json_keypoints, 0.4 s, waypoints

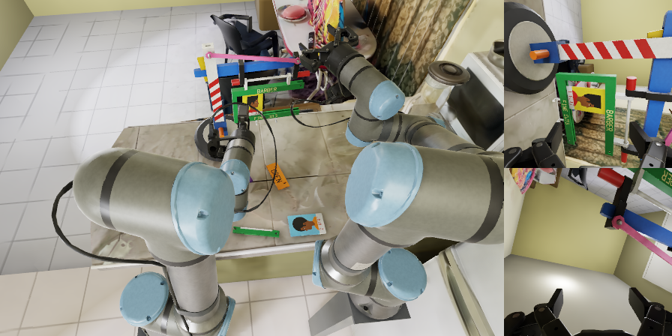R 589 -176 471, 94 35 -5, -34 88 -32, 87. L 503 29 250, 94 -14 -32, 32 -3 95, 88. Camera -155 49 945, 56 -3 -83, -9 -100 -3
{"right": {"points": [476.2, -218.0, 477.1, 607.0, -223.8, 487.9, 570.1, -128.9, 454.1]}, "left": {"points": [390.8, 45.7, 288.3, 520.4, 27.3, 300.7, 485.9, 30.5, 198.9]}}

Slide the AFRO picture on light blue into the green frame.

{"right": {"points": [476.8, -218.3, 477.0, 607.7, -224.0, 487.8, 570.6, -129.2, 453.8]}, "left": {"points": [315.9, -22.8, 266.6, 437.4, -35.4, 218.0, 360.3, -31.4, 143.1]}}
